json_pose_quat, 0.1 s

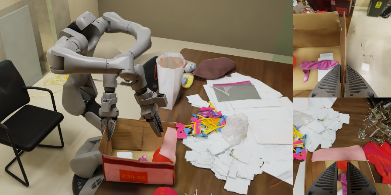R 548 -316 245, 37 3 -93, 9 -100 1, 28. L 275 -353 151, 12 -50 -86, -97 -25 1, 13. Camera 902 -1456 1265, -29 77 -56, 94 35 0
{"right": {"position": [0.548, -0.316, 0.245], "rotation": [0.006, -0.981, -0.047, -0.189], "gripper": 0.028}, "left": {"position": [0.275, -0.353, 0.151], "rotation": [0.165, 0.762, -0.591, 0.208], "gripper": 0.013}}

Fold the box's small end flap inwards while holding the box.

{"right": {"position": [0.544, -0.331, 0.246], "rotation": [0.011, -0.981, -0.052, -0.188], "gripper": 0.029}, "left": {"gripper": 0.008}}
